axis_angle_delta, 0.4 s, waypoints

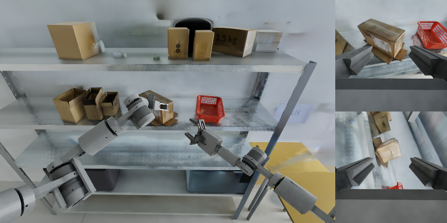R 784 -112 96, 83 55 -6, 23 -25 94, 74. L 846 67 187, 81 -16 -57, -20 -98 0, 74. Base. Camera 100 1 652, 83 0 -55, 0 -100 0

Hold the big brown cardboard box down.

right position: -5.3 5.7 -0.9; rotation: -0.55 -0.62 0.55 23.7
left position: 0.0 0.0 0.0
base: 0.0 0.0 0.0
